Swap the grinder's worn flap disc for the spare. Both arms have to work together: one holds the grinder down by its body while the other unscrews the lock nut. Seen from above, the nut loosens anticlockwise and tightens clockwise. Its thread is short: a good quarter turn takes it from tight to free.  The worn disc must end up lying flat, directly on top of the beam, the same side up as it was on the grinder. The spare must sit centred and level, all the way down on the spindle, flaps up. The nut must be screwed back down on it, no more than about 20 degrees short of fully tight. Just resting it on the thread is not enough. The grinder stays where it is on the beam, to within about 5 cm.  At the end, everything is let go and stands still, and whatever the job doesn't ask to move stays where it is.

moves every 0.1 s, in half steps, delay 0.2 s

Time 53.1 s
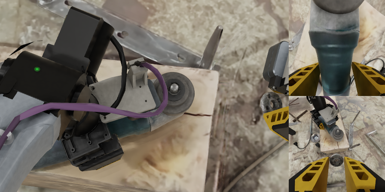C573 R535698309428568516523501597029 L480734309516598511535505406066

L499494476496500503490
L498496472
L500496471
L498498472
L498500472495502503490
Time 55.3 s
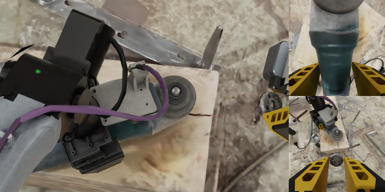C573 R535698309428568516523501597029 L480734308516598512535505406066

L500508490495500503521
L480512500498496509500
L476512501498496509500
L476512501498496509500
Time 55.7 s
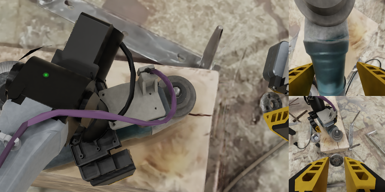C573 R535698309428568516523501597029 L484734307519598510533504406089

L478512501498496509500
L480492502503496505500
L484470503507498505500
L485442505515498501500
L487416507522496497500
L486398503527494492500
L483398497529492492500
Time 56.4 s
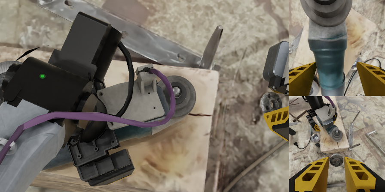C573 R535698309428568516523501597029 L483730307520597513533506406089

L470430472523482491500
L459466449516472488500
L463496459511472492500
L465502470514468487485
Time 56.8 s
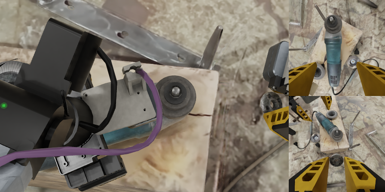C573 R535698309428568516523501597029 L481713302525593526536515408089

L468506474517466484485
L468510474516468487492
L470510474519466484485
L470514476521466481485
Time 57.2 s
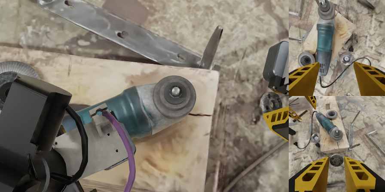C573 R535698309428568516523501597029 L474713288526592529549513414075

L470522474519468482492
L471528477519466482484
L474534481520466479485
L474538485518468480492
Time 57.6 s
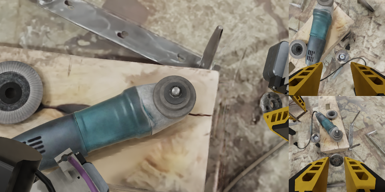C573 R535698309428568516523501597029 L470716279528589536560513421057

L477550499519470482500
L482558514519472482500
L483568518519474482500
L488570529517478484500
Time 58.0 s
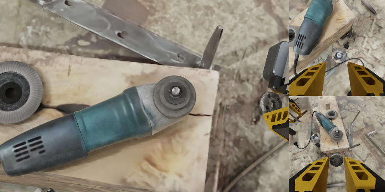C573 R535698309428568516523501597029 L466724270530586541570510429046

L493566542521482485500
L498556549522488487500
L498566547518492490500
L497570546518494490500
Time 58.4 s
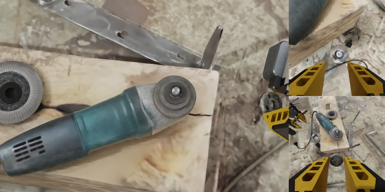C573 R535698309428568516523501597029 L462738268529585545577507436046

L498560541519496492500
L496558542519498492500
L497550544521500492500
L496542540519500494500
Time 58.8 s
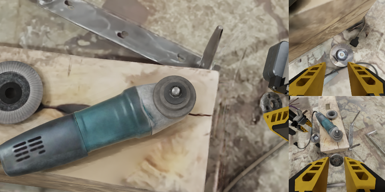C573 R535698309428568516523501597029 L461751270529585545579506439046

L497536533520502496500
L499526535522504496500
L498526531520504496500
L497522525516502497500
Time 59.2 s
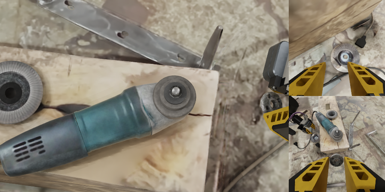C573 R535698309428568516523501597029 L459760273529583547580506440046

L498516521516502497500
L498514519514502497500
L497518513512502498500
L496520511510502498500
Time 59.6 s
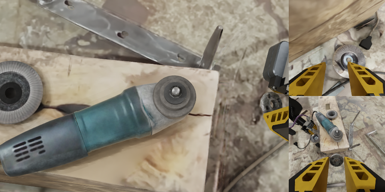C573 R535698309428568516523501597029 L459764276530582549580507440046

L496520509510502498500
L496516509510502498500
L495510507510502498500
L497504505510502500500
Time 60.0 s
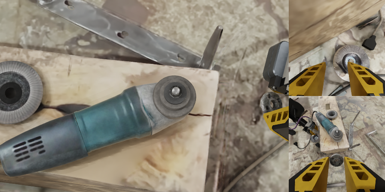C573 R535698309428568516523501597029 L459766277531582549580506440046

L496502503508502500500
L496504501506502501500
L498506498
L498504500
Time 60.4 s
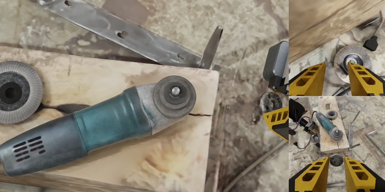C573 R535698309428568516523501597029 L459767277531581550579507439046

L499500504
L500494510506500499500
L500494510
L501498504
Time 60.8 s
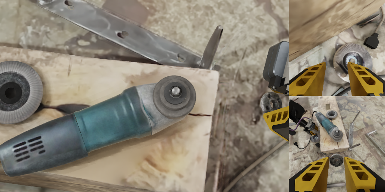C573 R535698309428568516523501597029 L458767277531580551579508439046

hold
hold
hold
L505510497496502501500
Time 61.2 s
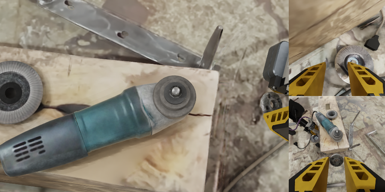C573 R535698309428568516523501597029 L458767278531579552579509439046

L509518496494504501500
L513522495492504502500
L515516503496504501500
L519506510
L515506513500504500500
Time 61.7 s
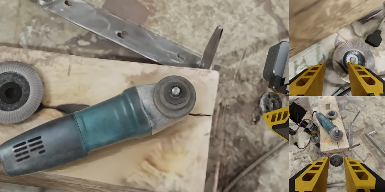C573 R535698309428568516523501597029 L458771275530582548579507439046

L511508514498502500500
L509510514
L508510509
L508510507496502501500
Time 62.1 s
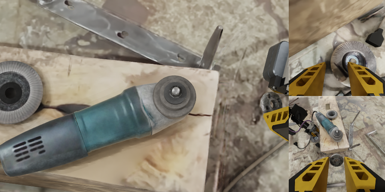C573 R535698309428568516523501597029 L459773276531583546578506437046

L508504509
L508500511
L507500503
L506502501
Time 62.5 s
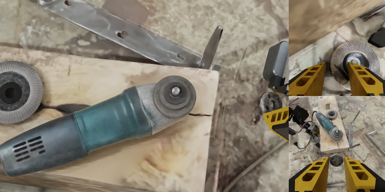C573 R535698309428568516523501597029 L459774276531584546578506437046

L506502501
L506502501
L506502499
L503504495
L501504494
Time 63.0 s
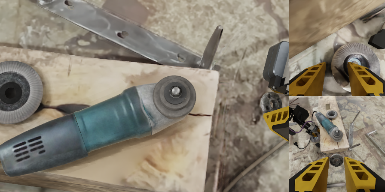C573 R535698309428568516523501597029 L460774277531583546578506437046

L499504494
L499504496498500500460
L500502498500500500460
L498500500500498500475
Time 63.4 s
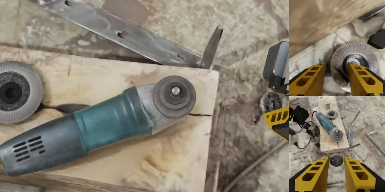C573 R535698309428568516523501597029 L460774277531584545577505437036

L500500500500498500475
L500500500500500500475
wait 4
L499486496
L501472496
L501444487
L503420483
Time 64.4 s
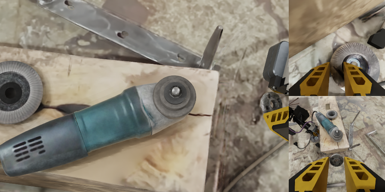C573 R535698309428568516523501597029 L460774276531584544577505436026

L501404473
L497410456
L491416447490496502490
L487420448489494504490
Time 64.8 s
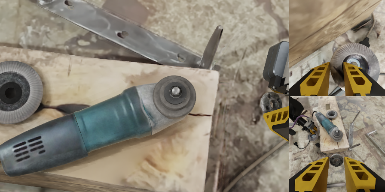C573 R535698309428568516523501597029 L462760276533581548576507435026

L487410468487492505490
L493392495491492504490
L493370508495492503490
L490362502495492505490
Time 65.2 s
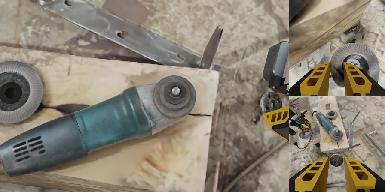C573 R535698309428568516523501597029 L463744272534582545575505434026

L487362488493492506490
L487364484493490506490
L493372504495484505490
L499376523497476505490
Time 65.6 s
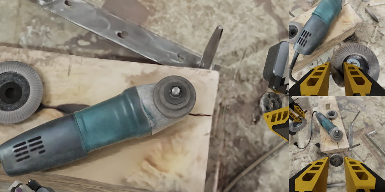C573 R535698309428568516523501597029 L464724275534582546576505435026

L508408547499472504490
L513442563496470503490
L514466569498470502490
L504472550502476502490
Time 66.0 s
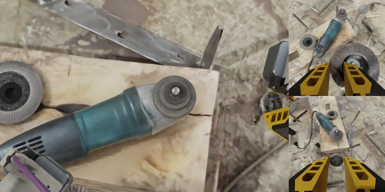C573 R535698309428568516523501597029 L468705281530583547580505440026

L510464557508476500490
L518460568512474500490
L531458588514472497490
L519464570514476497490
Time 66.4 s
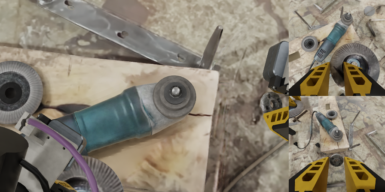C573 R535698309428568516523501597029 L471705287526585546584504446026

L519464574516476497490
L527460580519474494490
L542458595521472494490
L530462577521476494490
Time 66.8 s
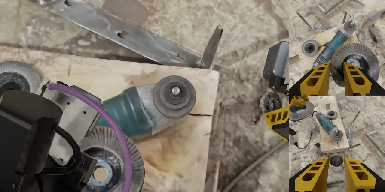C573 R535698309428568516523501597029 L476704295522586547588504452026

L531462579523476493490
L534462583523474491490
L547460598525472491490
L535464581523476491490
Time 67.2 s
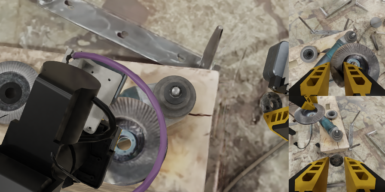C573 R535698309428568516523501597029 L483705305518585549591504460026

L529472572523476491490
L524476565521476494490
L529476570521478494490
L530478565521480494490
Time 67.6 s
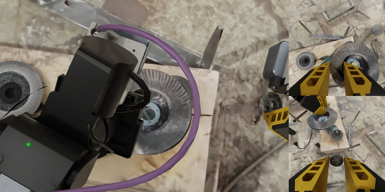C573 R535698309428568516523501597029 L489707313515584552594503466026

L518472556521482494490
L509474545519484494490
L504474540517486494490
L504476538518488496490
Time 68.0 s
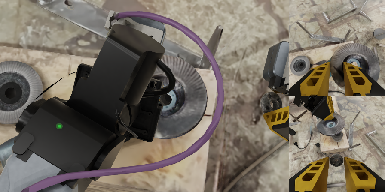C573 R535698309428568516523501597029 L493710317513584553595504470026

L504478538516488497490
L503478536516490497490
L503478536516490497490
L503480536516490497490
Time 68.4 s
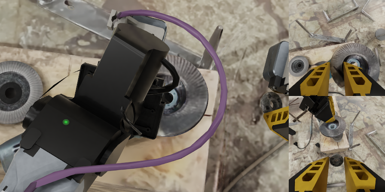C573 R535698309428568516523501597029 L494712318512584552596504472026

L503474534518490496490
L503470534518490496490
L503464532520490496490
L501464533520490496490
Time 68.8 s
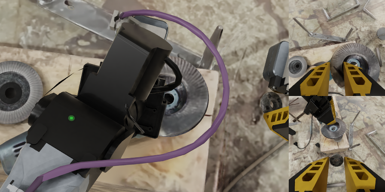C573 R535698309428568516523501597029 L494715318511585551596504472026

L501464533520490496490
L501464533518492496490
L500468529516492497490
L500474520512494498490
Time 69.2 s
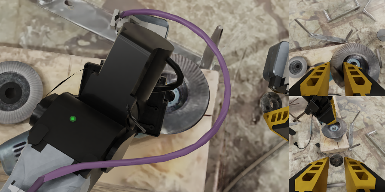C573 R535698309428568516523501597029 L494713320511584554596505474026

L499486513506496499490
L499496504
hold
hold
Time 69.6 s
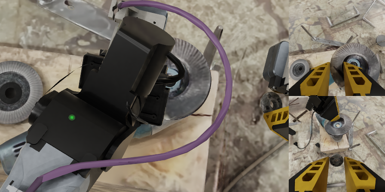C573 R535698309428568516523501597029 L494710322510581558597505477026

hold
hold
L500504498
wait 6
L507508494498504500490
L514516491496504501490
L514516491
L512520491496504503490
L509520492496504503490
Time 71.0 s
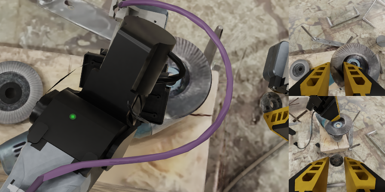C573 R535698309428568516523501597029 L495711323510581558597505476026

L505518495
L503518495
L503516495496502501490
L503516495
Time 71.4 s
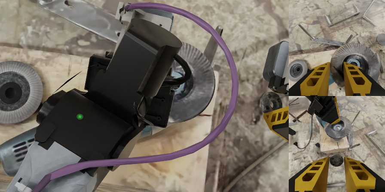C573 R535698309428568516523501597029 L496713322510581557597505476026

L503516495
L503514495
L503514493
L503514493496502501490
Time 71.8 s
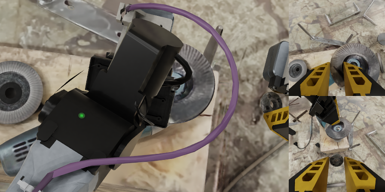C573 R535698309428568516523501597029 L496714322510582557597506476026

L503516493
L503518493
L503518493
L503516493
L503518493496502501490
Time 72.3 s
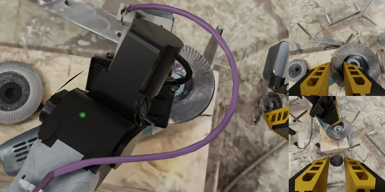C573 R535698309428568516523501597029 L496714322509582556597506476026

L503520493
L503520493
L503520493496502503490
L501520494
L503522493495502503490
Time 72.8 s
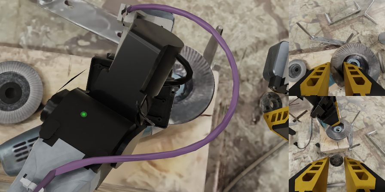C573 R535698309428568516523501597029 L496715322509582556597506476026

L501522494
L503522493
L501520494
L501520494
L501520494
L501520494
L501520494
L501518494
L499518494
L499516496
L497512495
L497510495
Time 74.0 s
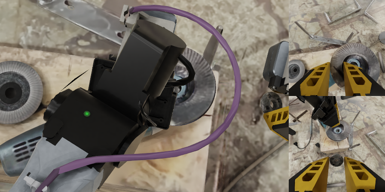C573 R535698309428568516523501597029 L496716322509583555597506475026

L500496498500500500490
L500480500504500497490
L498470500505500497490
L498458500509500494490
L483458508507496494490
L468458515507494494490
L455458522505490495490
L450458523505490495490
L450456525505488497490
L452456524508488498490
L452456524508488500490
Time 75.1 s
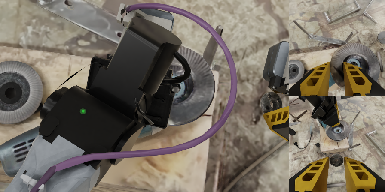C573 R535698309428568516523501597029 L496716322511584553597503475026

L454456524510488500490
L456456524511488502490
L461456520511488502490
L465456518511490502490
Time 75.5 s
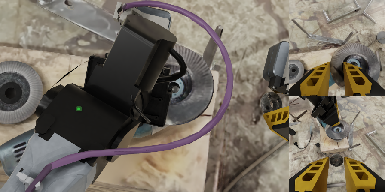C573 R535698309428568516523501597029 L496716322512584553597502474026

L474458512511492502490
L481464506511494502490
L490464500508498500490
L505466493506502501490
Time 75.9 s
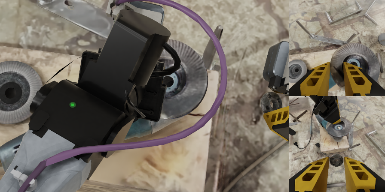C573 R535698309428568516523501597029 L493715324510584554597503477026

L510466490506502499490
L510466490508502498490
L512466489506504499490
L516466487506506499490
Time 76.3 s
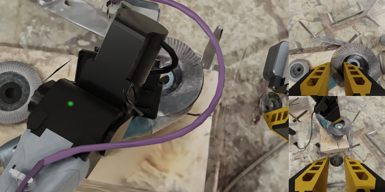C573 R535698309428568516523501597029 L492715324508583555598504478026

L518466486506506499490
L516466487505504497490
L516468487505504497490
L514468487505504497490
L512468487505504497490
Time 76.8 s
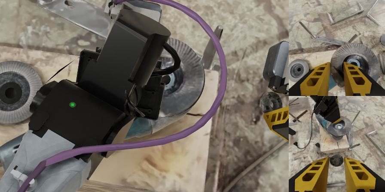C573 R535698309428568516523501597029 L493715324508583555597505478026

L512468487505504497490
L510468490505504497490
L508470490505504497490
L501472494
L497478496
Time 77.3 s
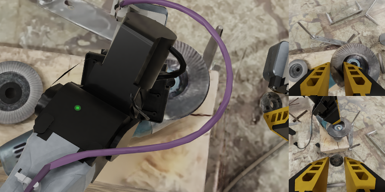C573 R535698309428568516523501597029 L495714323509583555597505477026

L496492499
L496506501
L498512500
L498510500
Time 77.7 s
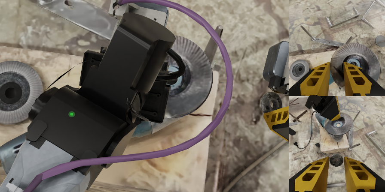C573 R535698309428568516523501597029 L495710323511581558597504476026

L498510500
L498510500
L500510500
L500510500
L500510500
L500508500
L502508500
L502508500
L500508500
L500508500
L500508500
L502508500
L509516494496502501490
L514524491495504503490
L512524491495502503490
L511528492495502503490
L511528494495502503490
L507526494495502503490
L505524497495502503490
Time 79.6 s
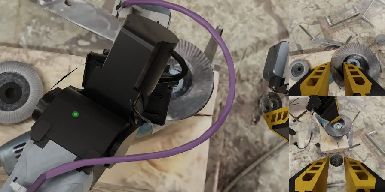C573 R535698309428568516523501597029 L496711322511582557597505475025

L505522497
L505520497
L505520495
L505520495
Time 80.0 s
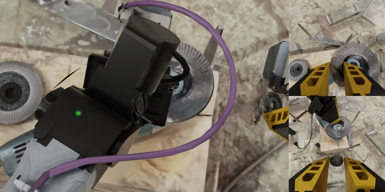C573 R535698309428568516523501597029 L496713322510582556597505475025

L505520497
L508518498496500501490
L508516498
L508518498
